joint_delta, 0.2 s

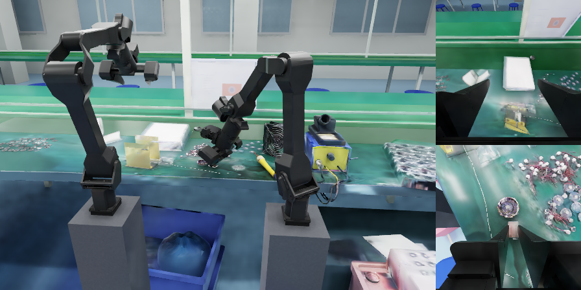R joints 35 98 49 -16 -12 -23, 278 -13 13, 22 41 -89, 87 -50 -1, 13. L joints 2 70 73 -45 0 1, 352 261 273, 74 3 -67, 3 -100 -1, 86. Camera -655 -105 462, 92 8 -38, 8 -100 0

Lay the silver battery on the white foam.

R499493503492500504491
